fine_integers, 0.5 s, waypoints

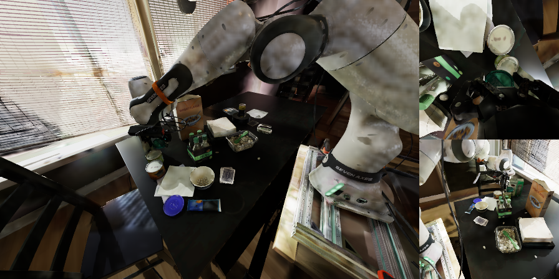R 739 260 124, 10 -1 -99, 78 62 7, 82. Camera 193 497 541, 50 -63 -59, -80 -60 -4
73858,26019,12417,13337,27412,581,8162

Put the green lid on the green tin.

74933,28608,14486,6639,29648,826,5970
